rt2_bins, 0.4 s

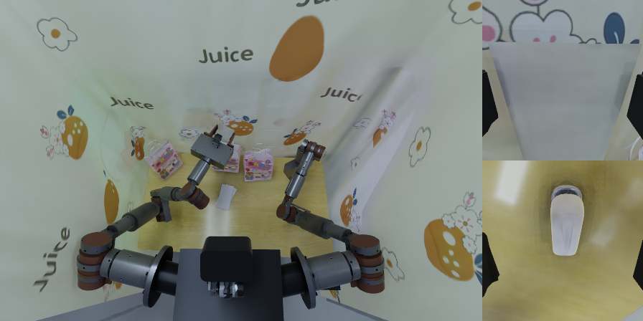R 457 -328 78, -12 -7 -99, 47 -88 1, 72. L 499 41 450, 90 -42 -12, -43 -90 -7, 70. Camera 1 -24 1309, 40 0 -92, 1 -100 1

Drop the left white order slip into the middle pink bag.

0 128 128 128 128 128 128 0 137 148 99 112 128 160 18
